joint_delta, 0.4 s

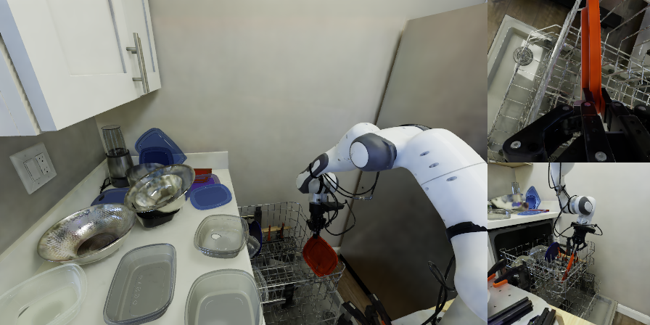R joints 2 52 -8 -94 15 120 -33, 543 -29 -195, -42 14 -90, -27 93 27, 12. Camera -89 531 551, 87 -25 -42, -27 -96 1

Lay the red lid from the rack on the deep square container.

R499485494497494478494489
